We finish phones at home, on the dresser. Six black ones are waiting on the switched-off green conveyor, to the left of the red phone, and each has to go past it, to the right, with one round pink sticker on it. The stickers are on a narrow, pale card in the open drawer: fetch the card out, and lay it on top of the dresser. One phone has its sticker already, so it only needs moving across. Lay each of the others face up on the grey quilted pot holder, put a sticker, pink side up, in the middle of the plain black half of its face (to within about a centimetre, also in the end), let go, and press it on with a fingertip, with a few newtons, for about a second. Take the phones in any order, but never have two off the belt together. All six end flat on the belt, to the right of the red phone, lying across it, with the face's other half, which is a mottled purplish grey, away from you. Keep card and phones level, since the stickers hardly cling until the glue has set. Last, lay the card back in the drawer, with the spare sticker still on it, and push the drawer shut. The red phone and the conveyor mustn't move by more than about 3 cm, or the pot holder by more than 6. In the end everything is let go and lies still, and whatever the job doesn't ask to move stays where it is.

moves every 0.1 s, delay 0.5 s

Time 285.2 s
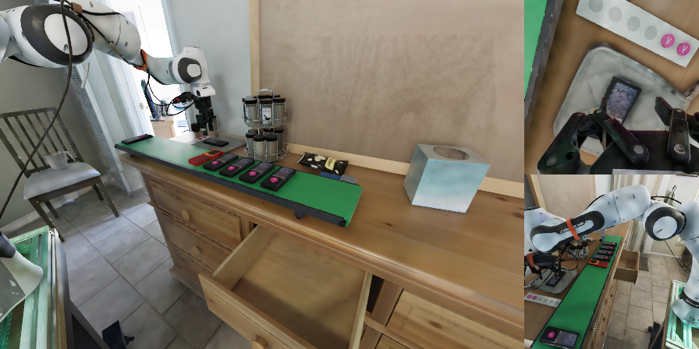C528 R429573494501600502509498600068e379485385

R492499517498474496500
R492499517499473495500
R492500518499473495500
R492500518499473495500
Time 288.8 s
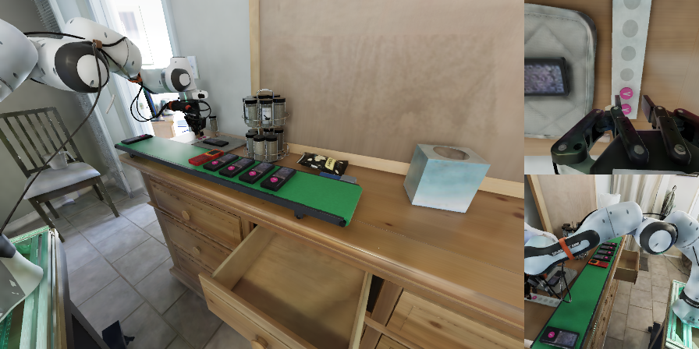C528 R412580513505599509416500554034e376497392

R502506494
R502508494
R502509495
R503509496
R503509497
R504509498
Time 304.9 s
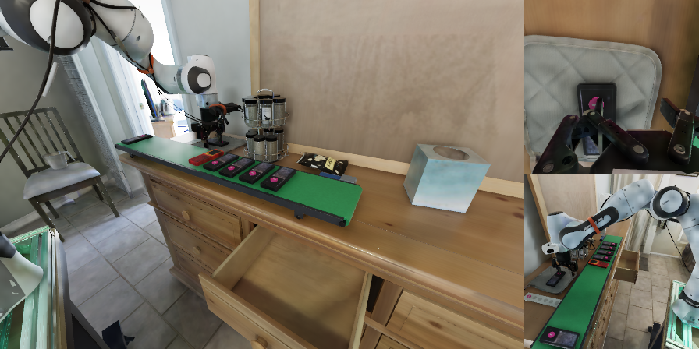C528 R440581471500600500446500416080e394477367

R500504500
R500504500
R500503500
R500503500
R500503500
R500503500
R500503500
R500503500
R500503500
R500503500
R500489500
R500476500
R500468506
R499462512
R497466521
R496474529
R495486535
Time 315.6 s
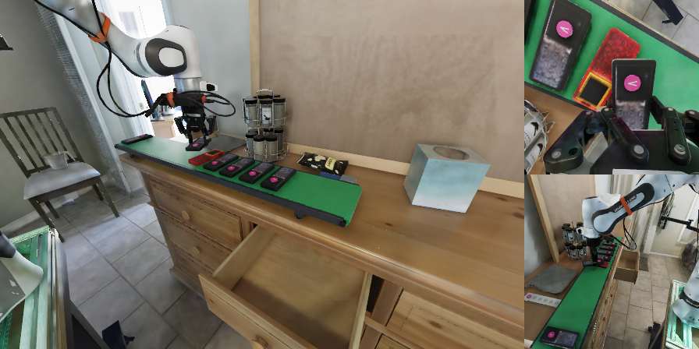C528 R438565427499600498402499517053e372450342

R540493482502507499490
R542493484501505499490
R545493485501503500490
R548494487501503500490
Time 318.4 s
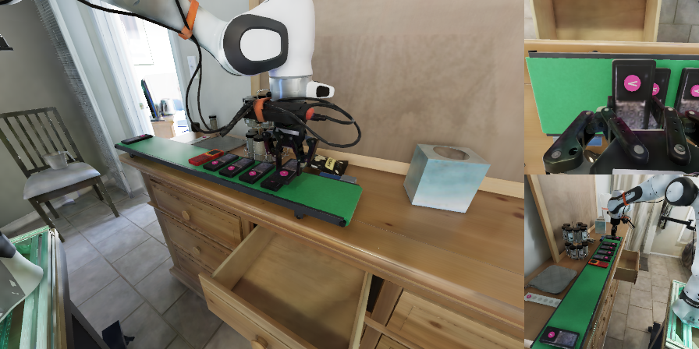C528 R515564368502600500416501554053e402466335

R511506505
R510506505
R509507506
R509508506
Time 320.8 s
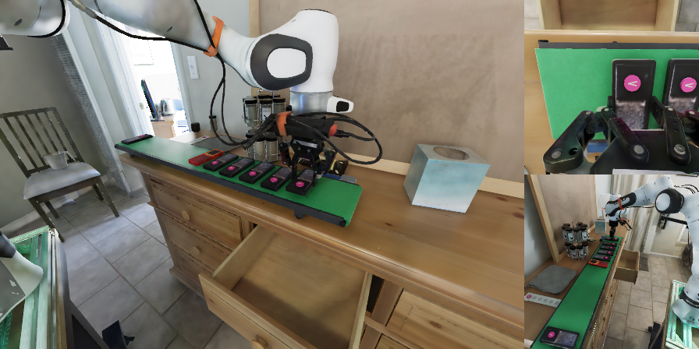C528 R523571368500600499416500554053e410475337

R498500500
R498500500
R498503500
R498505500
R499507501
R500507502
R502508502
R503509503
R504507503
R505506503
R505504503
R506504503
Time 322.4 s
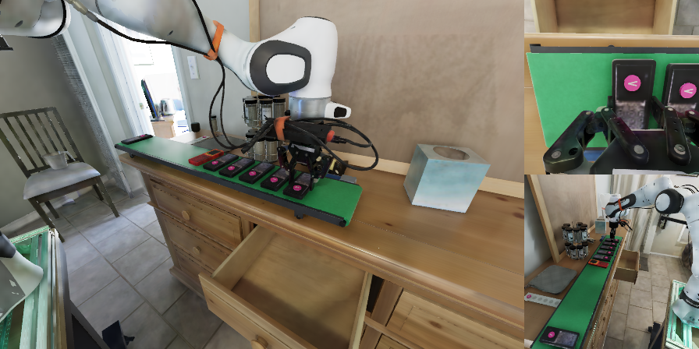C528 R521573368498600499416499554053e411475337

hold
hold
hold
hold
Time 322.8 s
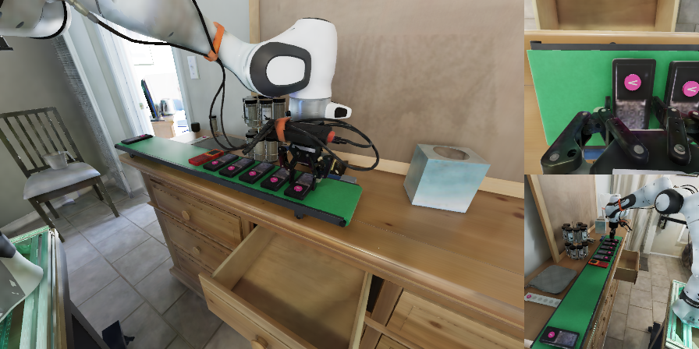C528 R523574368499600500416500554063e411476337

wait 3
R500490499
R500481499
R494470502
R487461504
R473466511
R462475517
R452487522
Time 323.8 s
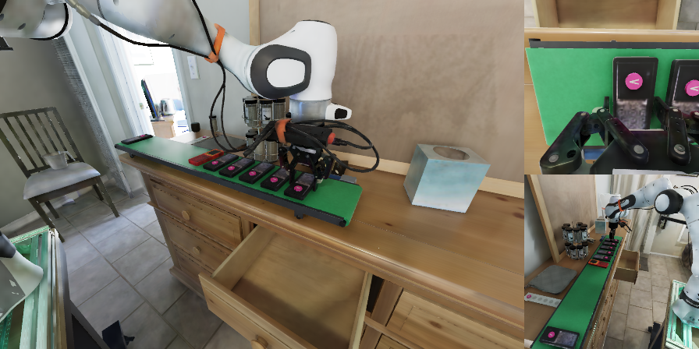C528 R523574369500600500416500554062e411475337

R446496524498502502500
R446499524498503502500
R447499522498503500500
R448498520498503500500
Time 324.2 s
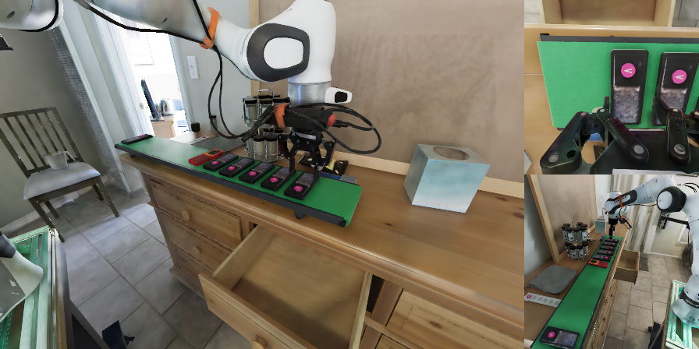C528 R522565371502600501415501553062e408472337

R450497518498503499500
R450497518498503499500
R450497518498503499500
R451497518498503499500
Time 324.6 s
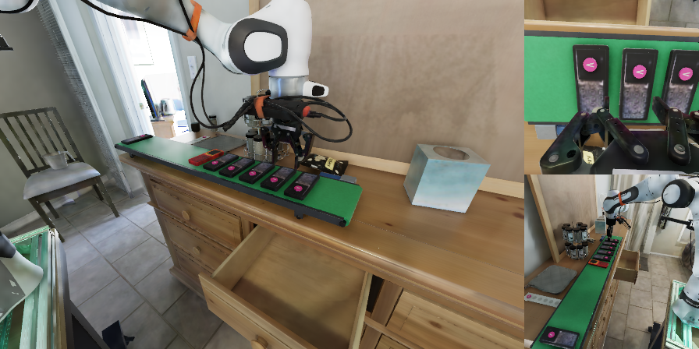C528 R509564381499600502414498552062e401465339

R451497518498503499500
R452497518498503499500
R453497517498503498500
R454497517497503498500
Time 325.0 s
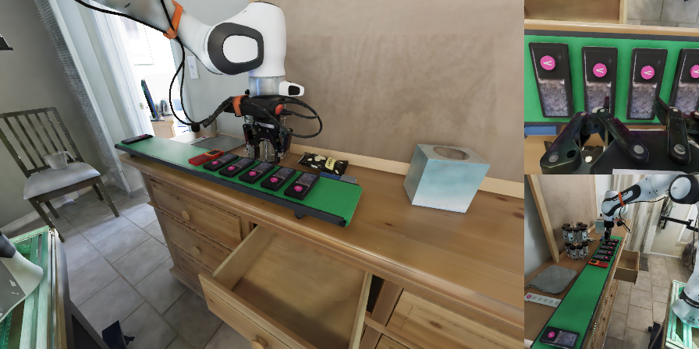C528 R496564389499600502414498551062e393460339

R455497517497503498500
R455497517497502498500
R456497517497502498500
R457497517497502498500
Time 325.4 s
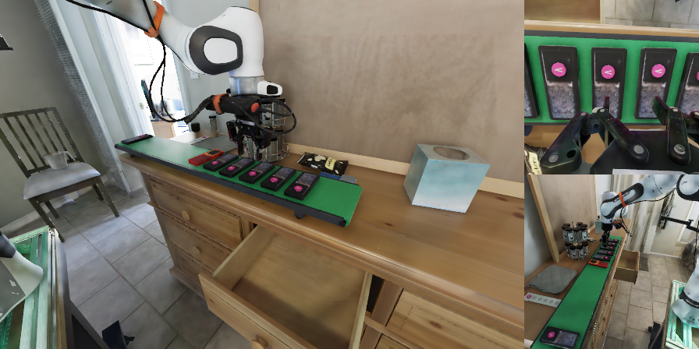C528 R483564398498600502414497551062e387456340

R458497516498503497500
R459497516498503497500
R458497516498503497500
R458497516497502497500
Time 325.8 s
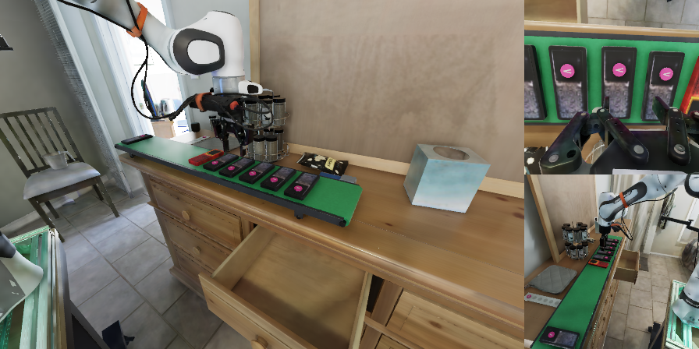C528 R471564406497600502414497551062e381453340

R458497517497502497500
R459497517498502497500
R460497517498503497500
R461497516498503497500
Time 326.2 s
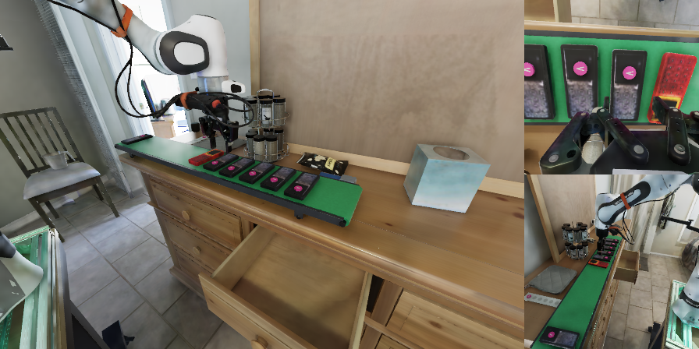C528 R458563414497600502414497551062e376451340

R461497516498503497500
R461497517498502497500
R462497517498502497500
R462498518498502497500
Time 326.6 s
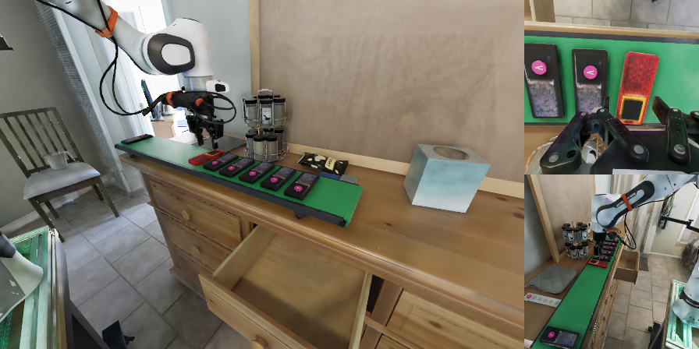C528 R446563422497600502414497551062e371449341

R462498518498503497500
R463498518498503497500
R463498518498503497500
R464497518498502496500
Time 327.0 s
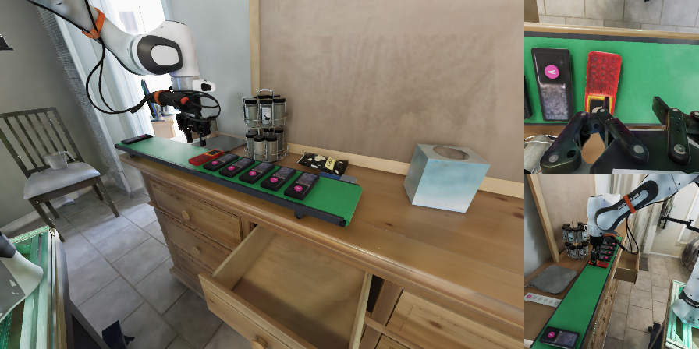C528 R433563429497600502414497550062e368449341

R464497518498502496500
R465498518498502496500
R465498519498503496500
R466498520498503496500
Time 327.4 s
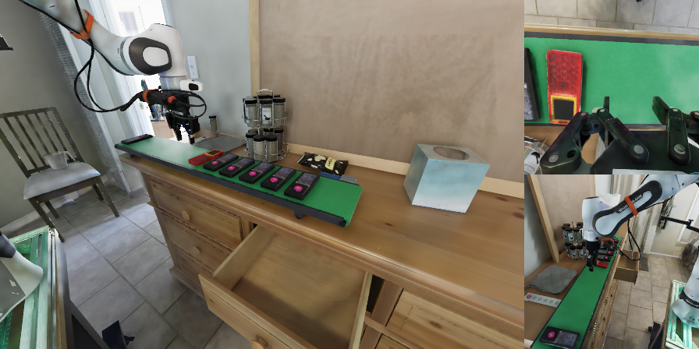C528 R421563437496600501414496551062e365448343

R467498522499502497500
R467498524499502497500
R468499525499502497500
R469499527498503497500
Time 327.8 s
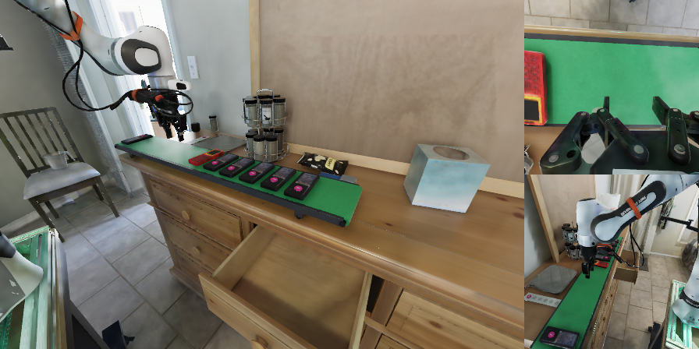C528 R408563444497600501414497550062e363448344

R469500529498503497500
R469501529498502497500
R469501529498502498500
R468501529498502498500
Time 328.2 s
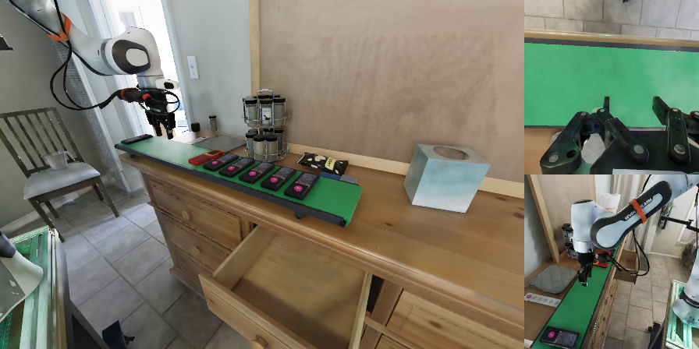C528 R397562450497600501413497550062e361448345

R468501528497503498500
R468501528497503498500
R468501528497502498500
R468501527496502497500
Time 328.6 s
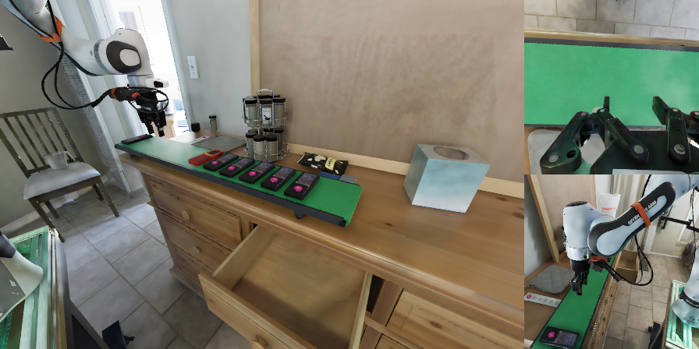C528 R384562458498600502413497550062e360450349

R469501527496502497500
R468501528496503497500
R468501528497503498500
R470501527497503498500
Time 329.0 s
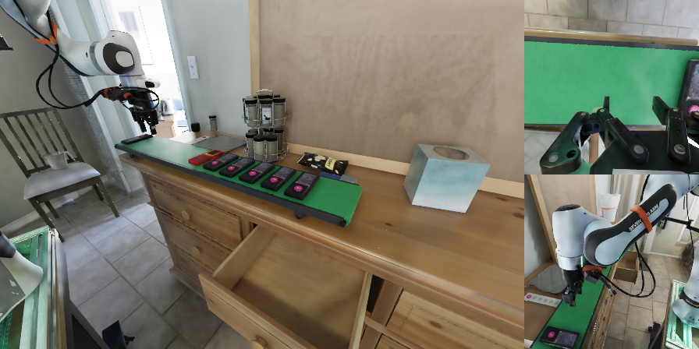C528 R372562467497600503413496550062e360452354

R474501525497503497500
R481501521496503497500
R487506516496503497500
R492509513497503497500
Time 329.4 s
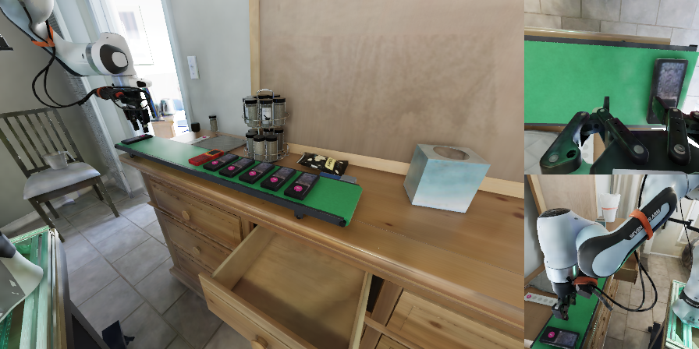C528 R360562474497600503413496549062e359454359

R496512510497503497500
R498511507497503496500
R499509506497502496500
R501508504498502496505
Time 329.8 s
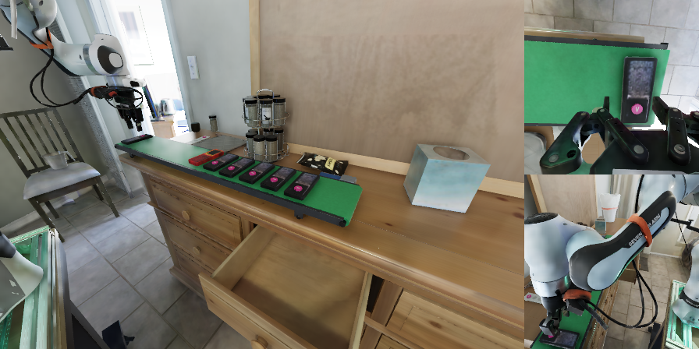C528 R351562480497600503413496549062e359457364

R503509503498503496505
R505510502498503496500
R505511502498503497500
R505508503499503497500
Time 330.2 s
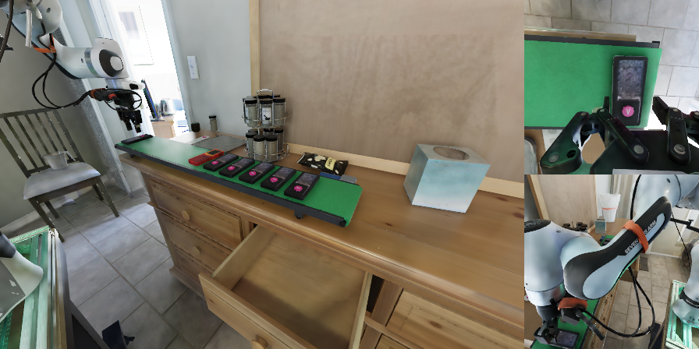C528 R348565483497600502413496549062e359459368

R506506504499503496500
R506503504500502496500
R506502504500502496500
R506502504500502496500
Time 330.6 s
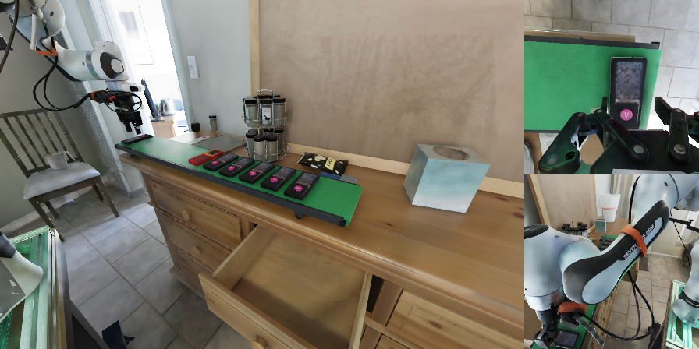C528 R347567482497600500413497549067e359460369

R505502504500502496500
R504502503499502497500
R503502502
R503501501
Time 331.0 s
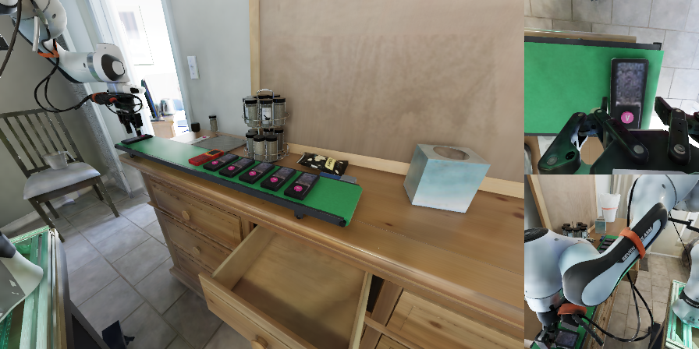C528 R347568482497600500413497549067e359461370

R502500499
R502499498
R501499497
R500499497
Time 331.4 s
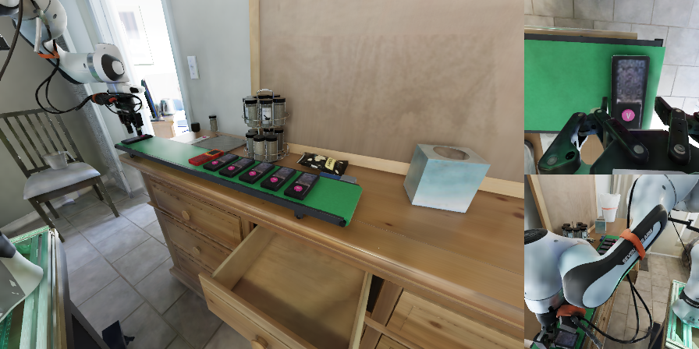C528 R348569484499600501414499551067e359461370

R499499498
hold
hold
hold
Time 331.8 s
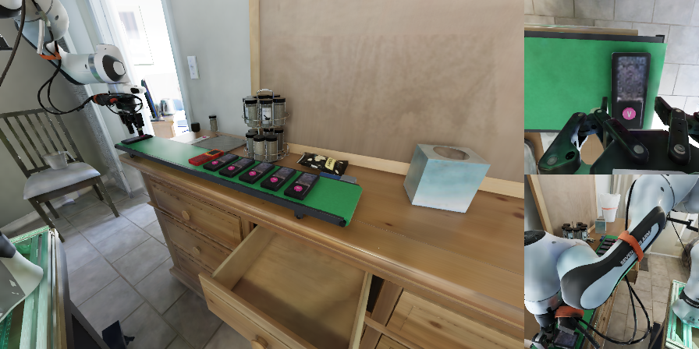C528 R349569484500600500414500551067e359462371

hold
R499502499
R499505498
R498508498
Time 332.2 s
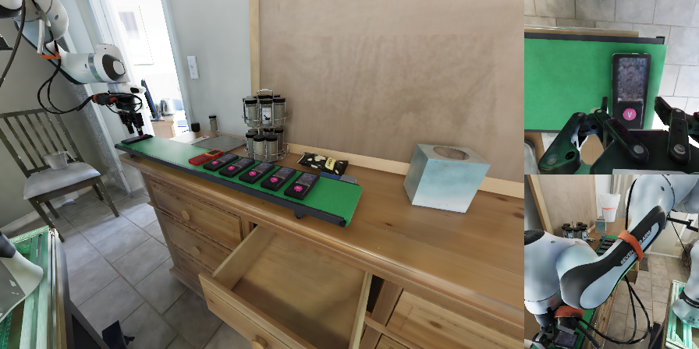C528 R349569483500600499414500551067e359462371

R498510498
R499511498
R499511498
R500511499
R500511500
R500509500
R500507501
R500505501503501500500
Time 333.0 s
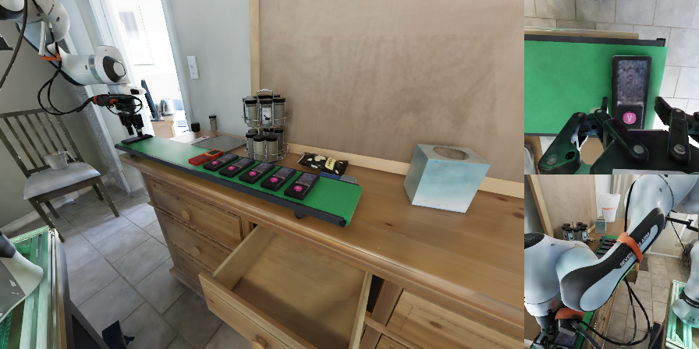C528 R348571483500600498414501551067e359462372

R500504502503501500500
R499503502503501500500
R499503501
R499503500
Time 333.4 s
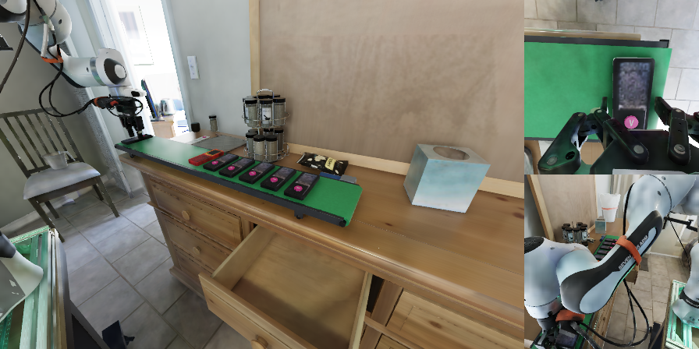C528 R348573482500600497414501551067e359463372

R500502499
R501500498
R501498498
R501497498
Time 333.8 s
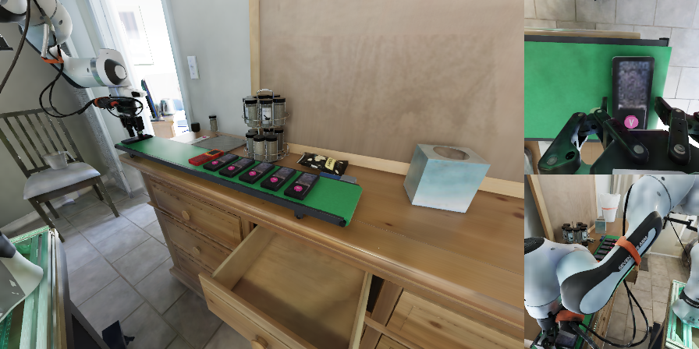C528 R348573483500600499414500552067e359463372

R501497498
R501497498
R500498498
hold
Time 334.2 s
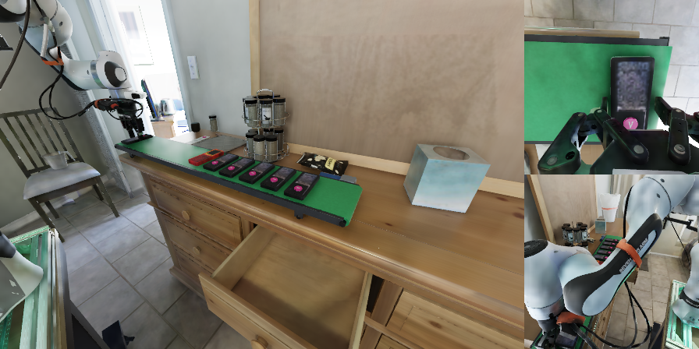C528 R348574483500600500414500552067e359463372

hold
hold
hold
hold
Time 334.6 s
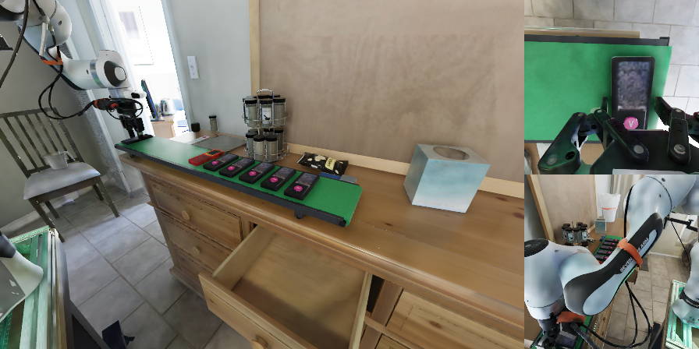C528 R348574483500600500414500552067e359463372

R500500501500500500485
R500500501500500500485
R500500501500500500488
hold
hold
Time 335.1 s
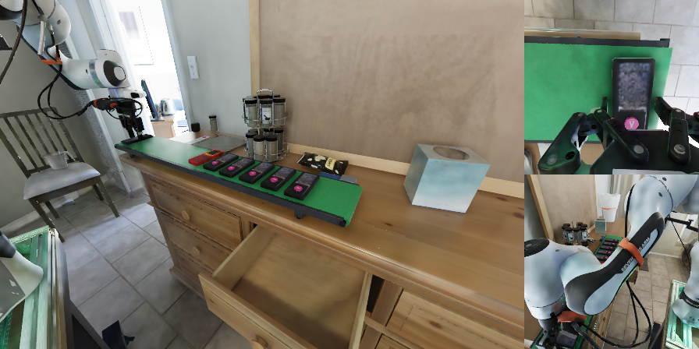C528 R348574483500600500414500552067e359462372

hold
hold
hold
hold
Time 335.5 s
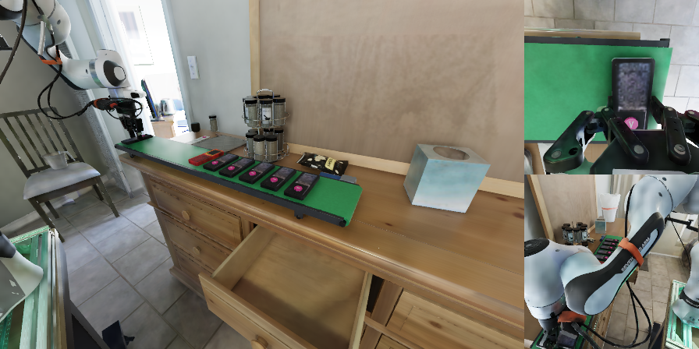C528 R348574483500600500414500552053e359462372

hold
hold
R500500501500500500460
R500500501500500500460
R500500501500500500460
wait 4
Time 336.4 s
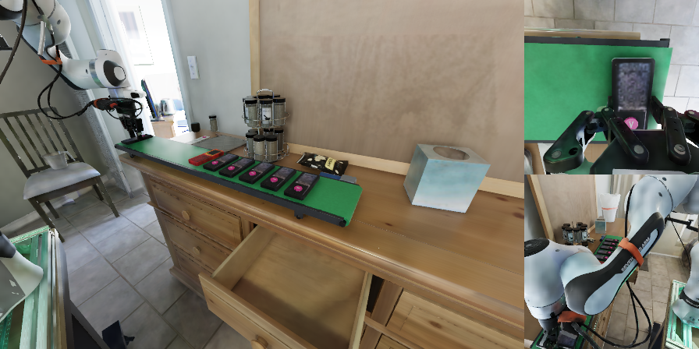C528 R348574483500600500414500552053e359462371

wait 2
R500491501
R500483501
R503471495500502500490
R505462487499505500490
R511466472498511501490
R516475460498516502490
R520486450498520502490
R522494443498521502490
R523497443499522502490
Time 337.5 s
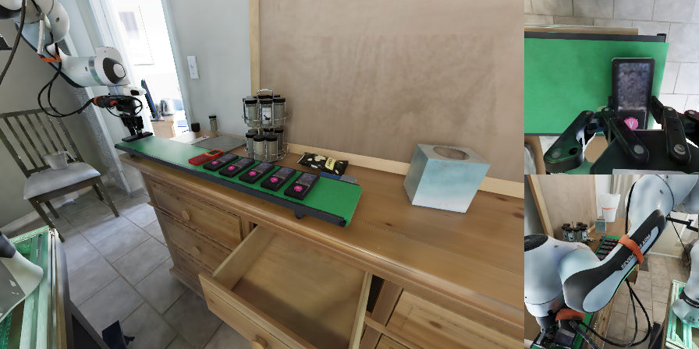C528 R349569484501600502415500553053e358461369

R523497445500522502490
R525497448501522502490
R526497450501522502490
R528498453502521502490
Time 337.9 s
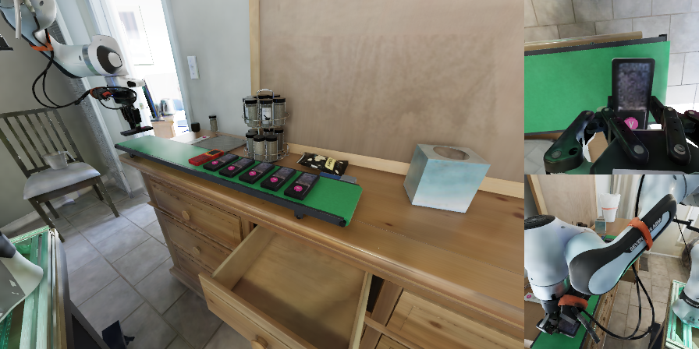C528 R355563476502600500425501567053e357456362

R529498456502521502490
R532499458502521502490
R533499461502520502490
R533499463502519503490
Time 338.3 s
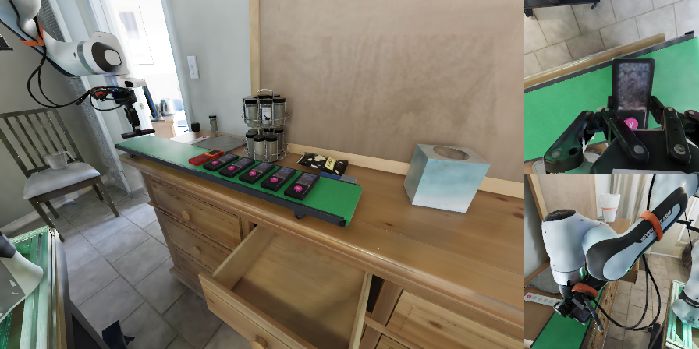C528 R363562465502600499439502580053e356451354

R532499465502519503490
R532499466502520502490
R532499467502519502490
R531500467502519502490
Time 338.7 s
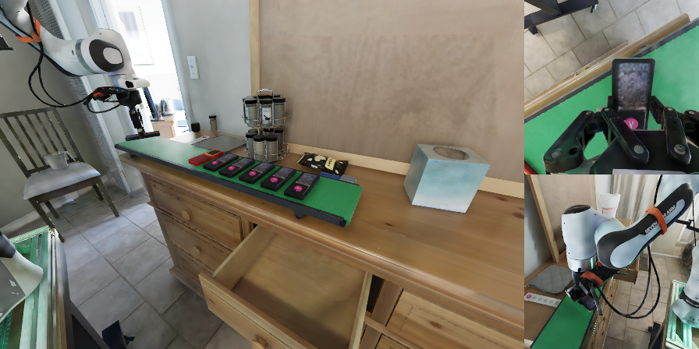C528 R376562453502600498460502591053e355448345

R531500468502519502490
R531500468502519502490
R531500468502519502490
R531500469503519502490
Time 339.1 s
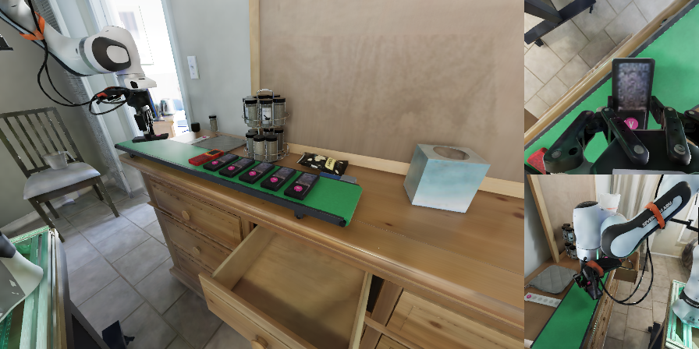C528 R388561444502600498478502597053e355446341

R531500469503519502490
R531500469503519502490
R531500470502520502490
R531499471502520502490
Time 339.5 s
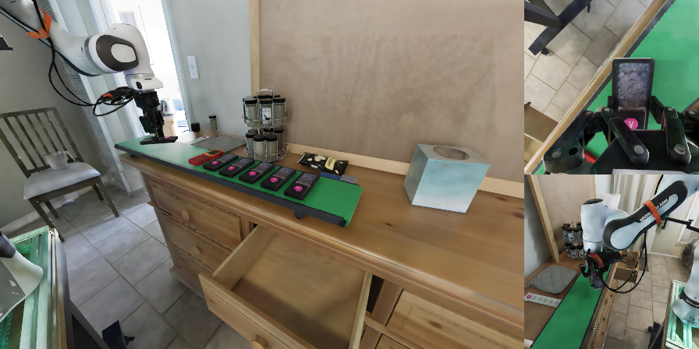C528 R401561436502600498496502600053e356446337

R531500471502519502490
R532500471502519502490
R532500471502519501490
R532500471502519501490
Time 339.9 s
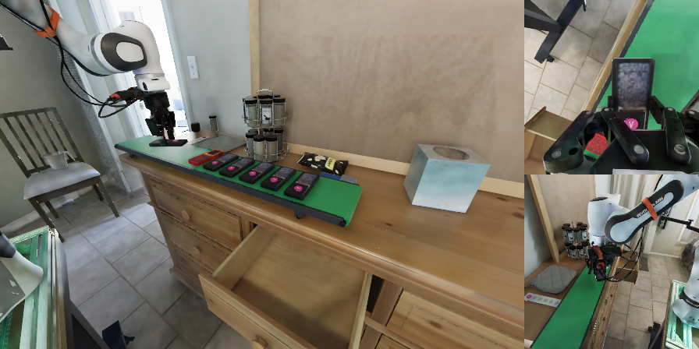C528 R413561428502600498516502599053e357445335

R532500472502519501490
R534500473502519501490
R535499474502519501490
R536499476502518501490
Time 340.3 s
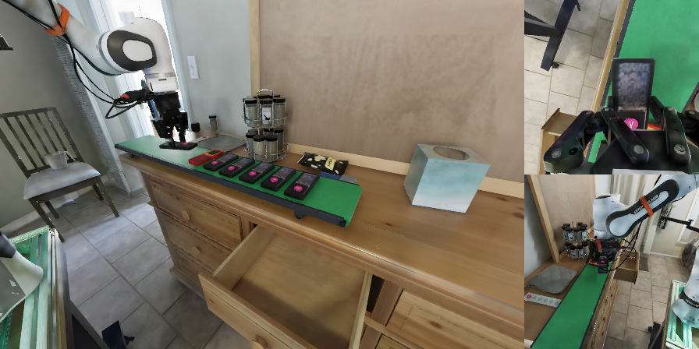C528 R423561421501600498532501595053e358445333

R538500477502518501490
R539501478502519501490
R539503478501519501490
R540504479501519502490
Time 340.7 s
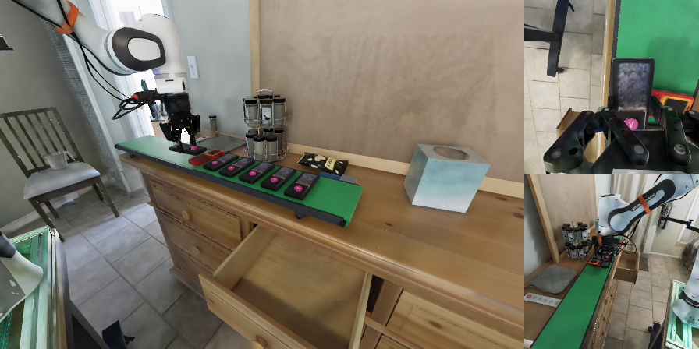C528 R434561412501600498550501587053e360445332

R540504479501519502490
R541504479501519502490
R540503479501519502490
R539503479501519503490
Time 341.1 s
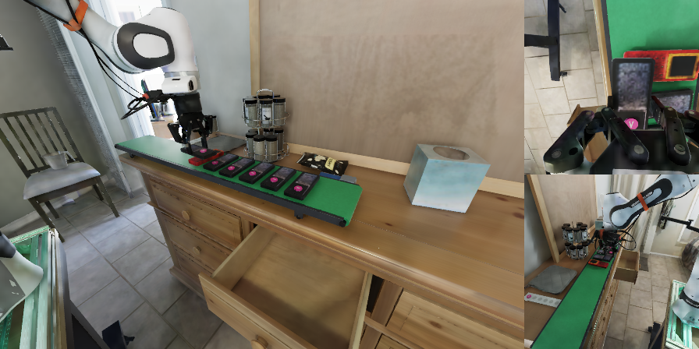C528 R446560403502600499565500576053e362445331

R539503479501519503490
R538503479501519503490
R538503479501519504490
R538503480502519504490
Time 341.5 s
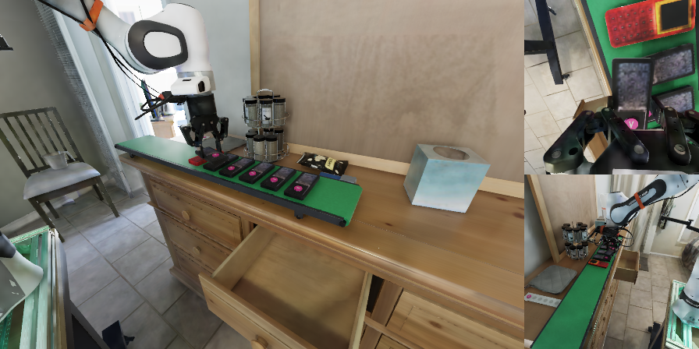C528 R460561394503600499580498560053e367447333

R538503480502519504490
R538503480502519504490
R538503480502519504490
R539504480502519504490
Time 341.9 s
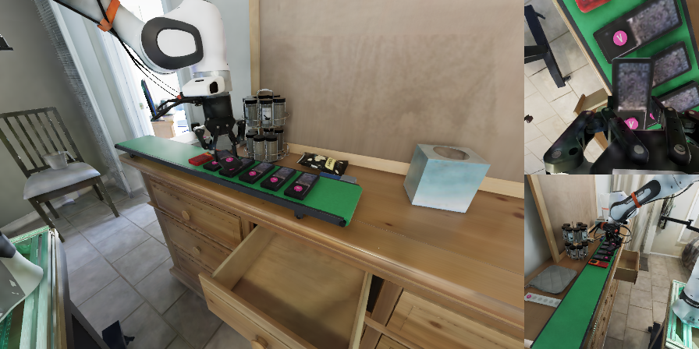C528 R473561386504600499590497544053e373448334

R539504480502519504490
R540504480502519504490
R540504481502519504490
R541505482502519504490
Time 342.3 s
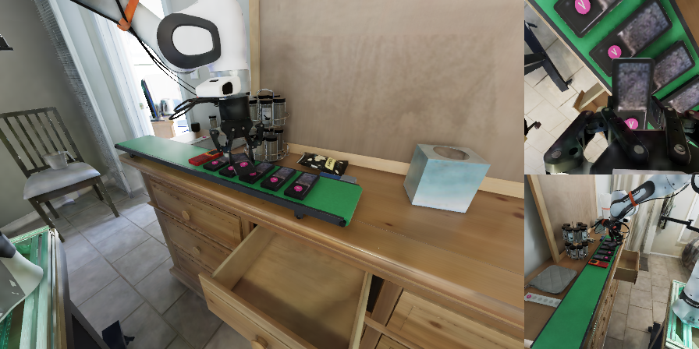C528 R484560378503600499596497526053e379451336

R542505484503519503490
R544506486503519503490
R545506487503520503490
R547507490503520504490
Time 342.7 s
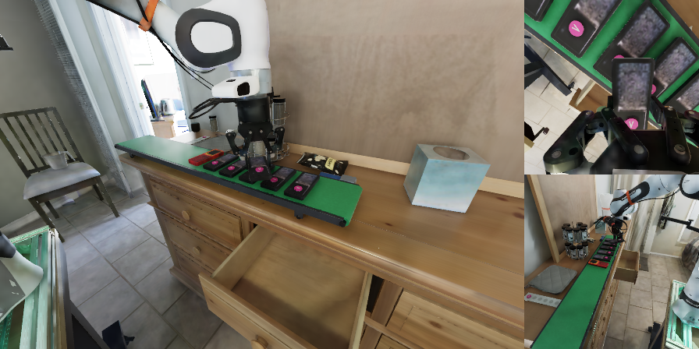C528 R496560370503600498600497507053e386455338

R548507492503520504490
R550508495503520503490
R552509496503521503490
R550510498503520503490
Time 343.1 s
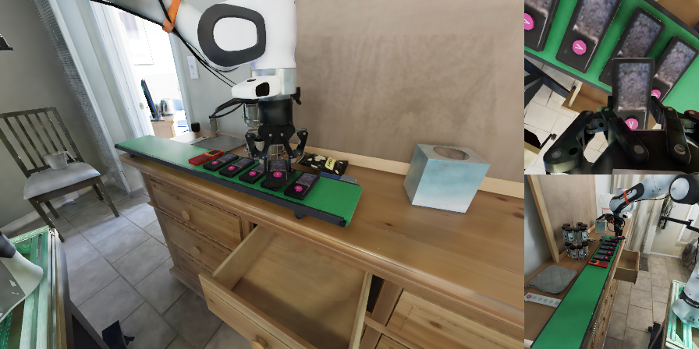C528 R507560364503600498599497490053e393459340

R546510499503518503490
R539510501503514502490
R532514502503511502490
R524517503504508502490
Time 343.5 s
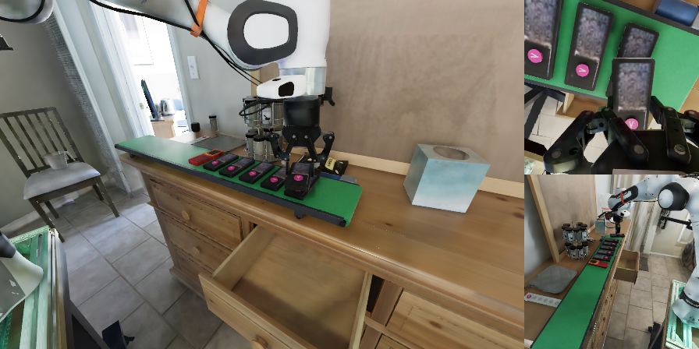C528 R520560360503600498595497470053e402468342

R519517504504506503490
R514517503504505503490
R511513504504504503490
R507513504504503502490
